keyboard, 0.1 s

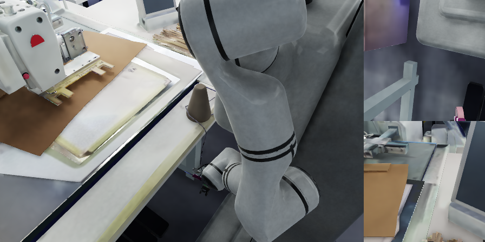R 5 416 963, -77 59 26, 34 3 94, 62. L 81 793 490, -1 88 47, -40 43 -81, 8. Camera 554, 0 72 70, 100 0 0

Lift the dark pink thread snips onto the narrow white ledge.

L> d3 r11 s14 k1 e2 l2 x8
